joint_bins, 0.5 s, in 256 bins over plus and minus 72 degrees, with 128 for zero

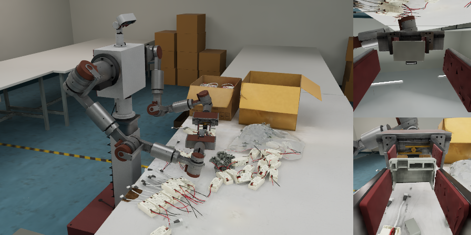R joints 136 -91 -89 -33 85 100 -101, 497 -28 168, -19 98 -2, 98 19 -2, 39. L joints -98 -113 92 -101 -57 84 -110, 488 30 179, 19 -97 -14, 98 19 0, 59. Camera 944 -1676 885, -32 88 -34, 94 34 0

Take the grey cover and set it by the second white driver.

128 127 128 130 128 127 126 0 128 130 131 128 127 125 126 178
